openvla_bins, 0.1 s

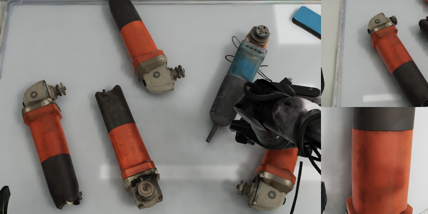R 239 75 817, 37 36 85, 87 17 -46, 93. L -299 135 629, 5 -57 82, 100 5 -2, 100. Camera 886, -1 -37 -93

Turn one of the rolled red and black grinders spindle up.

128 128 128 128 128 128 234 128 128 128 128 128 128 255
